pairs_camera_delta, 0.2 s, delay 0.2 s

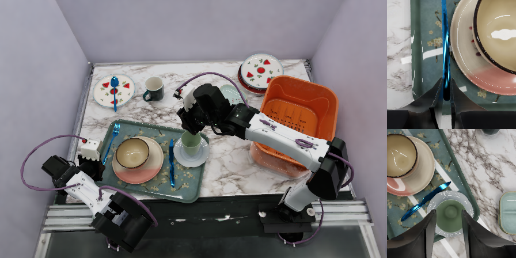R -24 -28 829, -66 -11 74, 56 -73 39, 35. L -351 140 929, 17 -34 92, 98 16 -12, 8. Camera 948, -1 -49 -87

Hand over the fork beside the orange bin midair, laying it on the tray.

R: position x=+10 y=+20 z=+18 rotation rx=-3.9 ry=+4.1 rz=-0.8 grip=-1 | L: position x=-8 y=+8 z=+6 rotation rx=-1.5 ry=-2.1 rz=-1.8 grip=-8
